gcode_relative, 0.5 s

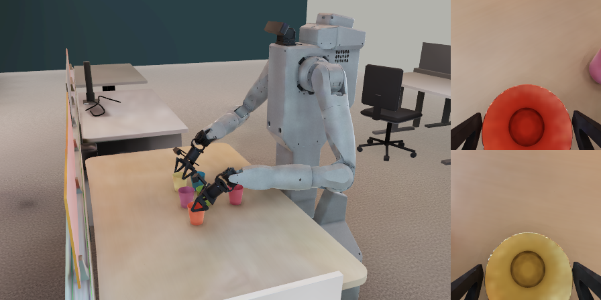R 581 -127 87, 63 14 -76, 21 -98 0, 82. L 595 211 86, 62 -39 -68, -54 -84 0, 82. Camera 997 1707 897, -32 -88 -34, -94 34 0

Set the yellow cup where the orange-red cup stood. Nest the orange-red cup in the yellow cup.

T1 G91 G1 X-0.9 Y0.7 Z-1.4 A-0.1 B0.0 C0.3 S69.5
T2 G91 G1 X0.7 Y0.5 Z0.2 A0.2 B-0.1 C0.0 S70.1
